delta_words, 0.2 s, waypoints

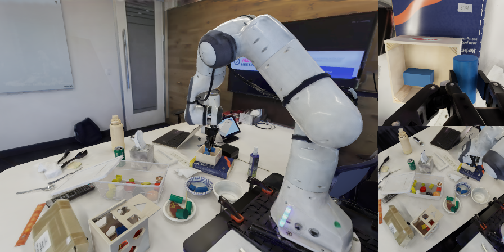R 144 490 1005, 8 98 20, -42 22 -88, 30. Camera 650, 1 33 94, 100 -3 0

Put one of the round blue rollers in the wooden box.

R right 12 down 7 away 46 tipaway 1 tipright 2 close 30
